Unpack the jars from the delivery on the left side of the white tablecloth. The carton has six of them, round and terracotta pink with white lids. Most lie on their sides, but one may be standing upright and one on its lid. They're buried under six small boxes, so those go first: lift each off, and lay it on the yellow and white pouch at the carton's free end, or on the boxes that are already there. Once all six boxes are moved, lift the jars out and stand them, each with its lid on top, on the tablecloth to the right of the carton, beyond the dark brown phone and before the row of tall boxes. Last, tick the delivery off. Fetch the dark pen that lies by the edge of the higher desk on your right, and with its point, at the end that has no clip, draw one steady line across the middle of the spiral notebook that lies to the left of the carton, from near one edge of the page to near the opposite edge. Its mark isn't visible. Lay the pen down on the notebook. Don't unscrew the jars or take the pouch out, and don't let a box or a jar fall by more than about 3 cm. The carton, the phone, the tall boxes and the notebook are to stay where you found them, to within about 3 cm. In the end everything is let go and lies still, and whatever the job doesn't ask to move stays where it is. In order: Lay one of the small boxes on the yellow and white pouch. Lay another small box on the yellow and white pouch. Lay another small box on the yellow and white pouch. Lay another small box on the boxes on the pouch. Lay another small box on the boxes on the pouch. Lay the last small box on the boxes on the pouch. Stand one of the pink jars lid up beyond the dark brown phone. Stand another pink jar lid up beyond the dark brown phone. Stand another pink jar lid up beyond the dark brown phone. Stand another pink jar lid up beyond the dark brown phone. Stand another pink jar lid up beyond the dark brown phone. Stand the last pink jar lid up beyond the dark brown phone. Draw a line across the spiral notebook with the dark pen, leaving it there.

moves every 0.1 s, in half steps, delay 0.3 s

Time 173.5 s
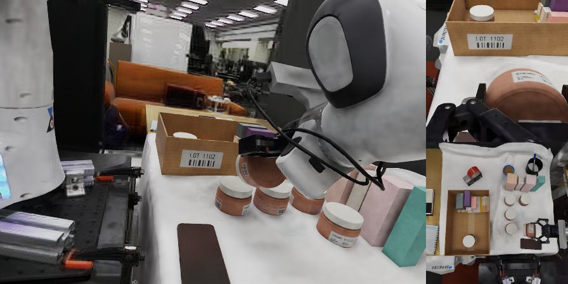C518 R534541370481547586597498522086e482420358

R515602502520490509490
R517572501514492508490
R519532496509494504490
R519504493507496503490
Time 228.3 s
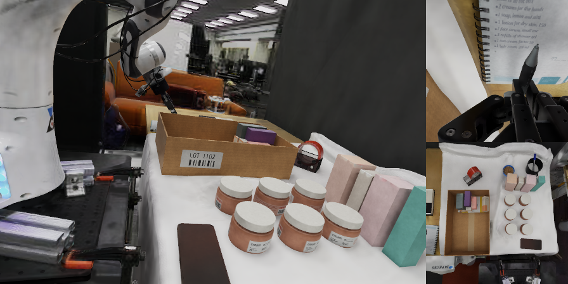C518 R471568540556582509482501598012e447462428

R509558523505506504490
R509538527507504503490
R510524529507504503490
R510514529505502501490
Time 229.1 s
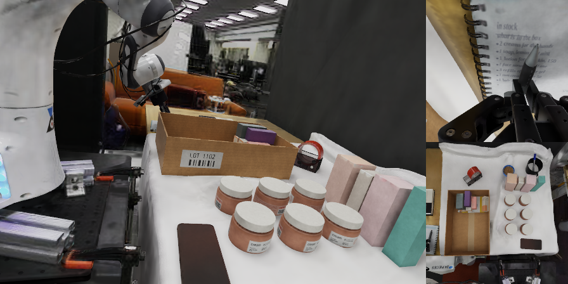C518 R470581539554584506485503599012e446472430

R512504521
R510500517
R508496514
R505496509
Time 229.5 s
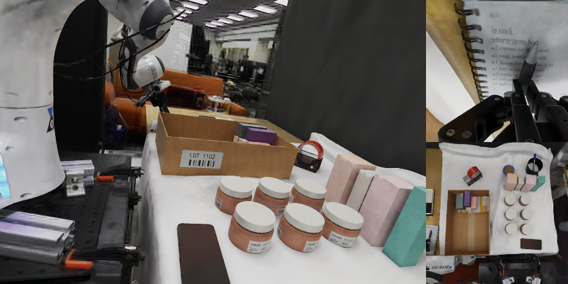C518 R470583540554584506486502599012e445474430

R502496503
R500496500
R497496499
R499496498
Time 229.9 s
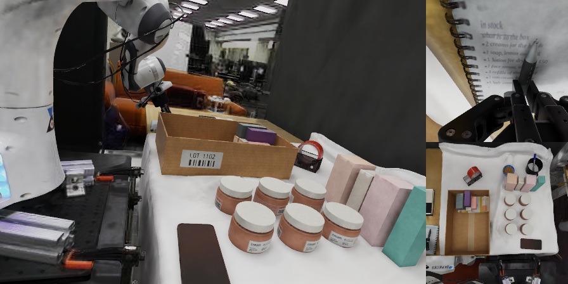C518 R471583542554584507486501599012e445477431

R498496497
R498496497
R498496497
R498496497
R498496497
R498496497
R498496497500500500521
R498496497500500500521
R498496497500500500520
R500496496500500500512
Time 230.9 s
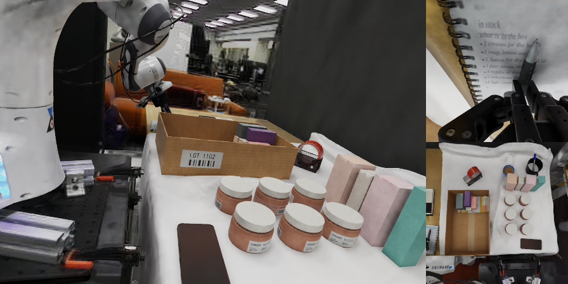C518 R471583543554584507486500599012e445477431

R501496497
R501496497
R503498498
R503500498
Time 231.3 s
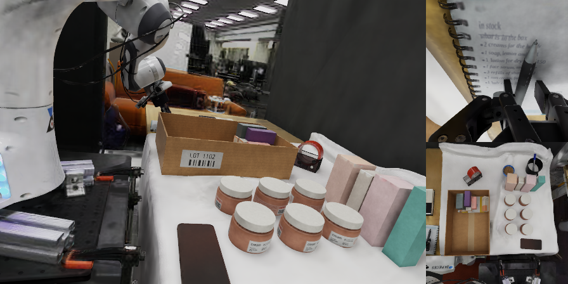C518 R471583543554584507486500599032e445476431

R505502497
R503502498
hold
hold
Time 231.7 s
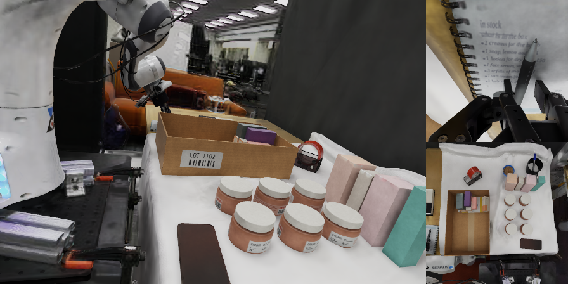C518 R471582542554584507485501599032e445476431

R497474499
R498450497
R496414479500500500540
R495390461500500500540
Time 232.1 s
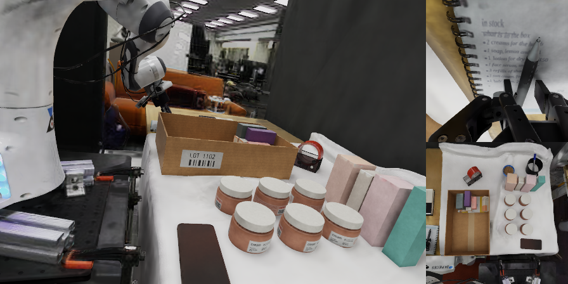C518 R471582542554584507486500599032e446475430

R492368437498502501540
R491356419497502499540
R490368415495502499537
R491386416495500499528
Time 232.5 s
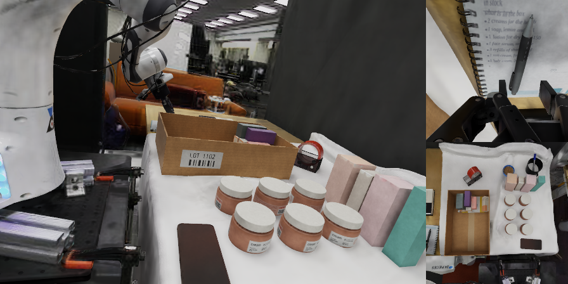C518 R471572542553584509486498599048e447465428

R492428437496500498520e497408457
R495462456496500498511e493444474
R495486477
R496498493
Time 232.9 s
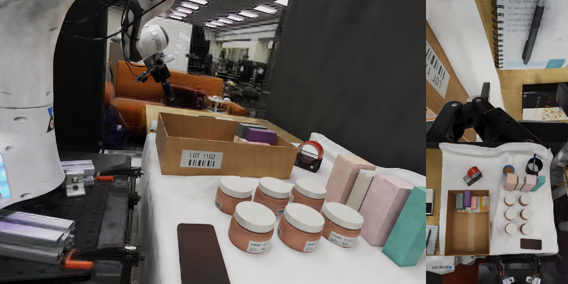C518 R470554534553585509486498599078e451448422

hold
R498496508
R497494511
R496494509
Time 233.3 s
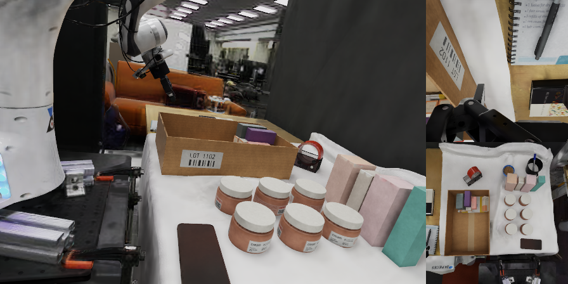C518 R470550528554584507487501599089e451441419

R498494508
R498496508
R499498505
R500500504
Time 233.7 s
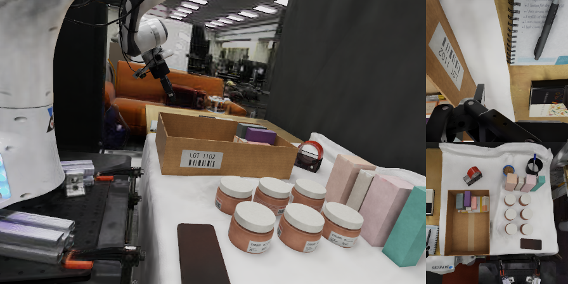C518 R470550528553584507486500599089e451440419

hold
hold
hold
hold
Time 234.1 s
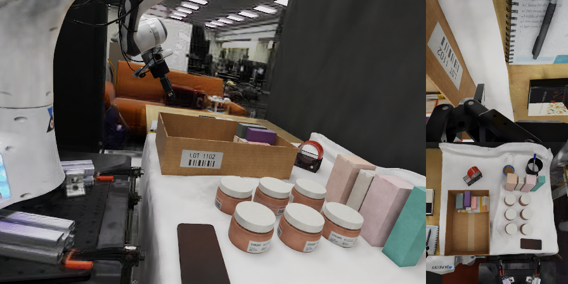C518 R469549529554584508486500599089e450440419

hold
hold
hold
hold
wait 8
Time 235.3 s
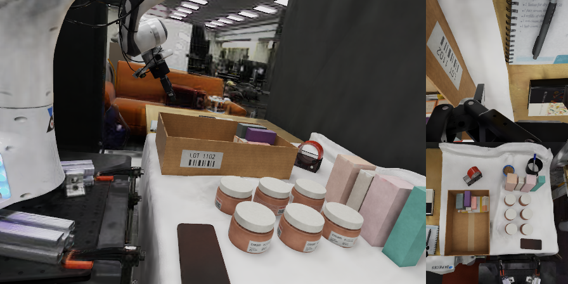C518 R470550529554584507486500599089e450441419

done
